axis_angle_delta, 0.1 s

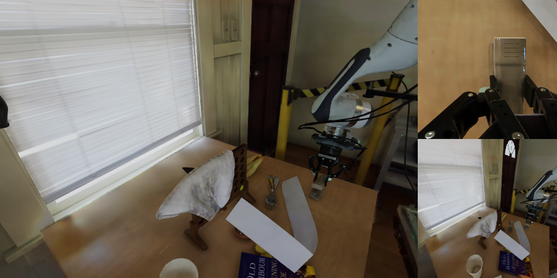R 344 -248 43, 11 45 -89, 97 -24 0, 34. Camera 424 521 597, 41 -79 -46, -90 -44 -6

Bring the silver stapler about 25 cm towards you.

rotation: -0.13 0.98 -0.13 0.1; gripper: 5.8
